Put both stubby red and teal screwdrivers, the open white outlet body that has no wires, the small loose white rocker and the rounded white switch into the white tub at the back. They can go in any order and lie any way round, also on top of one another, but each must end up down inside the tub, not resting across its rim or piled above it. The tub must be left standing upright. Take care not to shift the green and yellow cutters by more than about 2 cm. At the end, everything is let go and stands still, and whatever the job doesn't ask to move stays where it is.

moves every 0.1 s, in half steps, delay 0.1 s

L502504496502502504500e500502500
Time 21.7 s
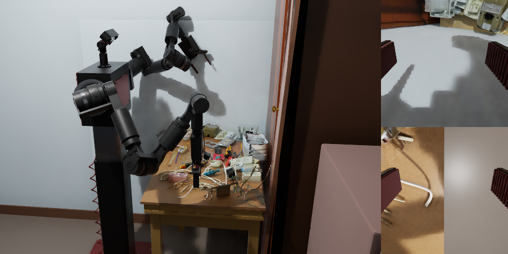C519 R506683587502600499488500401087e457652567 L524607806556582495418557507088e475575744

L505520487506510515500e502508500
L509538473511522529500e502512500
L512556460515532541500e502520498
L510572449518540548500e502526496
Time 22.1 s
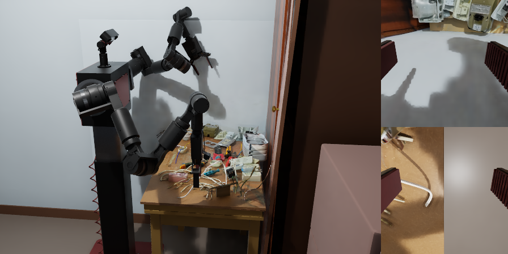C519 R506683587502600499488500401087e457652567 L525613802544590495412544519087e475577744

L507584439520544552500e499532494
L501592434518548552500e499534494
L494594432516550553500e500532496
L489590435513546547500e500530496
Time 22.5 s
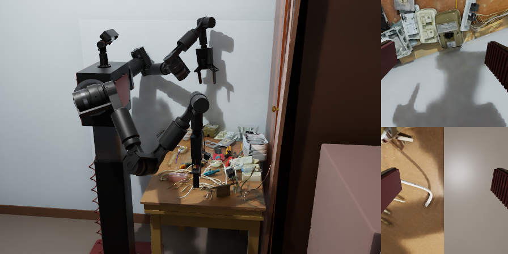C519 R506683587502600499488500401087e457652567 L527630788507600499415506553087e475583743

L483578441510540539500e500528496
L483560456508530531500e500522498
L487536475504518518500e502514500
L495514492501508506500e500506500
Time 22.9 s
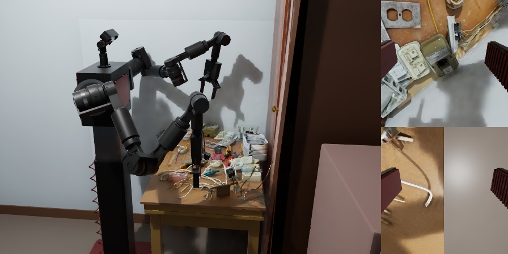C519 R506683587502600499488500401087e457652567 L523645777481598508435481574087e475588742

L500504500
hold
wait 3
L500502502e502498502
L500504502e502494502
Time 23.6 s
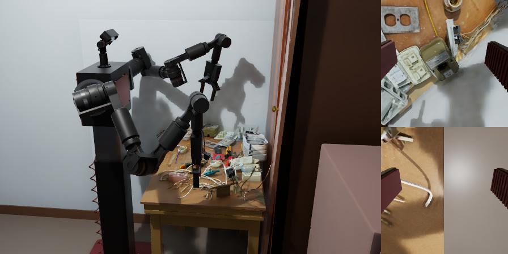C519 R506683587502600499488500401087e457652567 L523645776480598508436481574087e474588742

L500510504498498502500e502488502
L500518504496498504500e502482504
L500522504494500505500e502476504
L496528502494502505500e500472504
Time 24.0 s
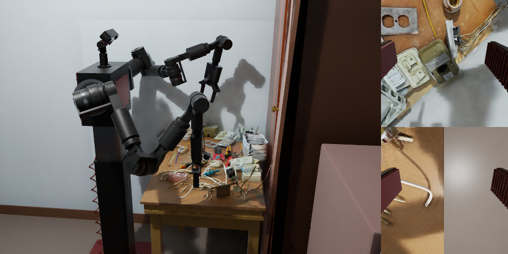C519 R506683587502600499488500401087e457652567 L523649777478597506436481574087e475586742

L494534501495502507500e500468504
L490540497493504509500e501466506
L485544496493506511500e501462506
L479550492493508511500e499462506
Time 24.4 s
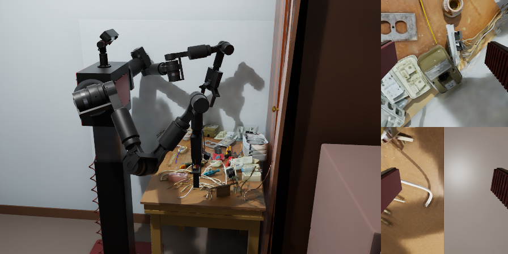C519 R506683587502600499488500401087e457652567 L522656777473596503439480577087e474579743

L472552487495512511500e494460505
L466556482495514513500e494460505
L459556476495518513500e495460507
L455556475495522513500e493460507
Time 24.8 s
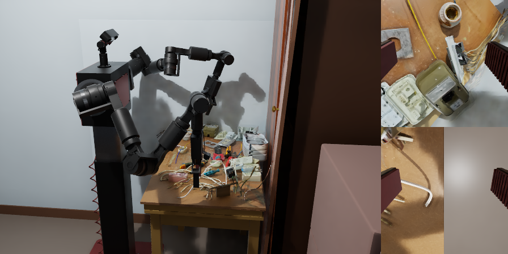C519 R506683587502600499488500401087e457652567 L516668775465594503448478582087e474571744

L450556469495526511500e493460507
L446554466495530511500e491462505
L441550462495532511500e491464505
L441548458495534509500e488466503
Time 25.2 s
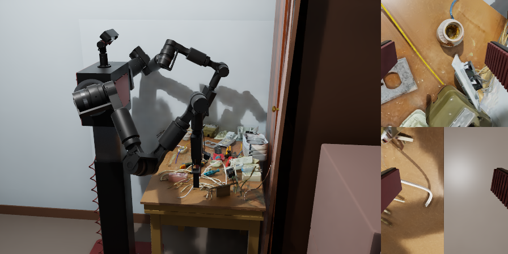C519 R506683587502600499488500401087e457652567 L505680769459591508467477591087e472563745

L439544457495538507500e486468504
L439540455493540507500e486470504
L441536454492540505500e488472503
L443532454491538505500e486474502
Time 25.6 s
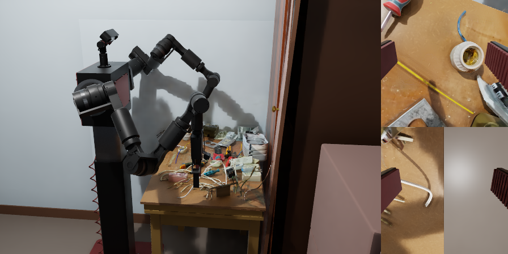C519 R506683587502600499488500401087e457652567 L493689760457589516494480598087e470557746

L445526456490538503500e486476502
L449522459492536501500e484478500
L451518461490534501500e484480500
L456516465490530501500e488484499
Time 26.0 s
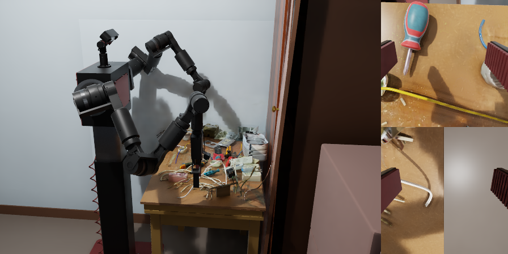C519 R506683587502600499488500401087e457652567 L482695752461590521521487597087e467552746

L462512470494526501500e490488499
L467508476494522501500e492490499
L478506480494514501500e494492501
L487502489498508500500e496498498
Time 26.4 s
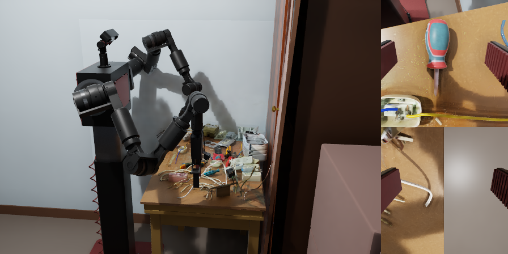C519 R506683587502600499488500401087e457652567 L475697746464591523537491592087e465550746

L496500496e498500498
hold
hold
hold
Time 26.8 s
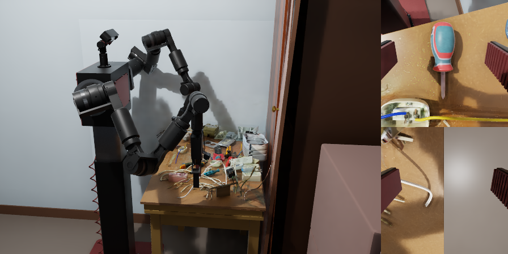C519 R506683587502600499488500401087e457652567 L474697745465591523540492591087e464549746

hold
L494508505500500500472
L489514507500500500472
L489516509500500502478e528498519
L491516507e537496524
L488518503498502500505
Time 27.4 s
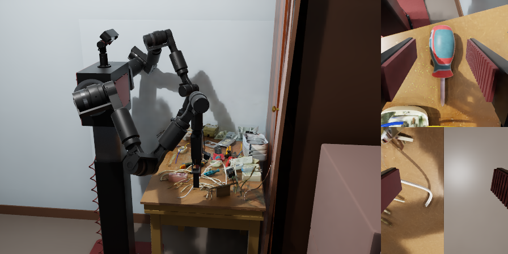C519 R506683587502600499488500401087e457652567 L472700746465591524540492591054e467549747

L491518505
L491518505e530506517
L491520505e541506524
L490516503
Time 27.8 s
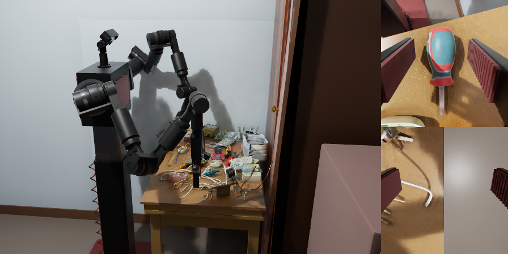C519 R506683587502600499488500401087e457652567 L470704747465591523541492591056e471550750

L492514503
L496508502500500502460e517504510
L500502502500500502460e517502512
L500500500500500500460
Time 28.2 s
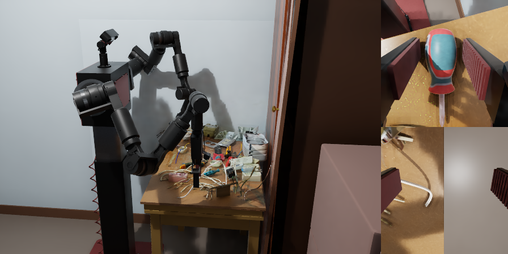C519 R506683587502600499488500401087e457652567 L470706748465591523541492591038e475551751

L500500500500500500469
L500500500500500500469
L500500500500500500469
L504474498
L508448495
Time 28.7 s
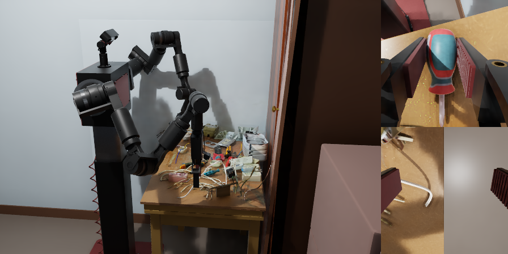C519 R506683587502600499488500401087e457652567 L470705748464590523541492591031e476550753

L521428492500490498490e514452553
L533416488500482498490e522448566
L542414483498478500490
L548418482500470498490
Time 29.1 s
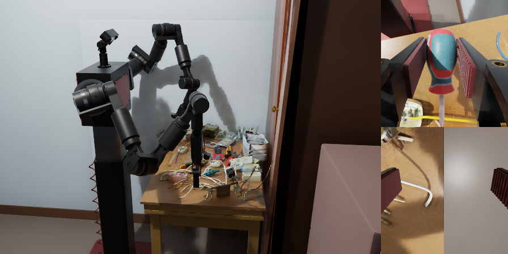C519 R506683587502600499488500401087e457652567 L474691747463590521533492594031e477542761

L551424484500470498490
L549426486500472498490
L537444490500478498490
L525460493498486498490
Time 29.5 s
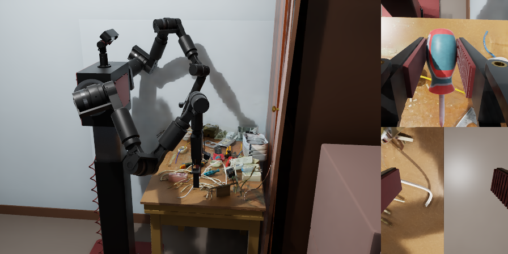C519 R506683587502600499488500401087e457652567 L484675744461591513512491599031e477535769

L512480497500492498490
L504494498
hold
hold
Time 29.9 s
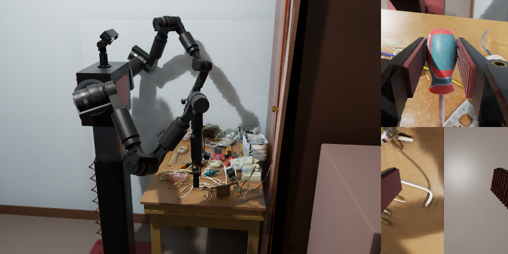C519 R506683587502600499488500401087e457652567 L486671743461591511506491599031e476534771

hold
L502500500e504502502
L508502495500494500490e504504502
L517504490502488498490e506506499
L524506485504482496490e506508497
L532508482503478494490e506508497
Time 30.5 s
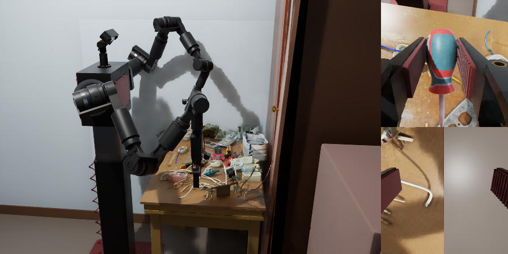C519 R506683587502600499488500401087e457652567 L488671741461592509500490600031e477534771

L540510479505472491490e508510495
L547510475505466491490e509514495
L553510472505464491490e513516494
L559512473505460491490e513518494
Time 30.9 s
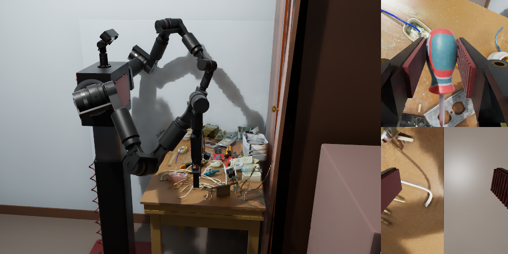C519 R506683587502600499488500401087e457652567 L497673736465594504476487596031e479537770

L565512473505456489490e513520492
L571512472507452489490e513520492
L577512471505450489490e515524492
L581512473505448489490e515524492
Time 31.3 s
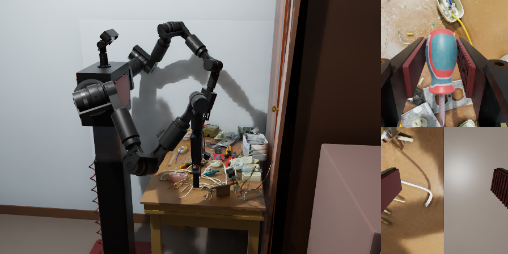C519 R506683587502600499488500401087e457652567 L512675730473596497442486581031e482541769

L584510474505446489490e515526492
L586510476503446490490e515526492
L588508478503444490490e515528492
L589506482503444490490e515528492
